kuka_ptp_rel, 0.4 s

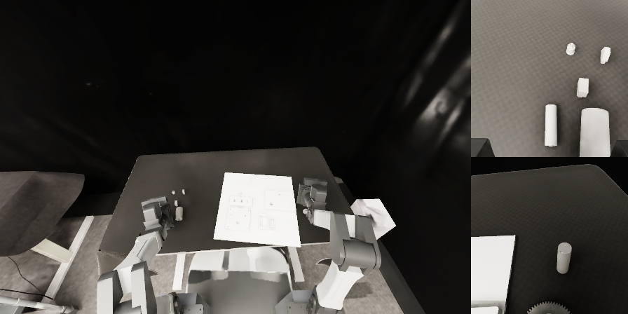R joints -10 106 48 28 0 0, 458 -327 27, 86 -14 -49, -17 -99 -1, 51. L joints 15 80 36 3 -1 0, 335 345 45, 72 21 -66, 27 -96 0, 33. Camera -58 20 865, 70 0 -72, -2 -100 -2

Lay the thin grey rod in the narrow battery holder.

R: PTP_REL {A1 -0.14, A2 -2.39, A3 1.30, A4 -3.83, A5 -0.08, A6 0.08}
R: GRIP(50.9)
L: PTP_REL {A1 -0.06, A2 7.00, A3 4.47, A4 2.75, A5 0.08, A6 -0.19}
L: GRIP(32.8)
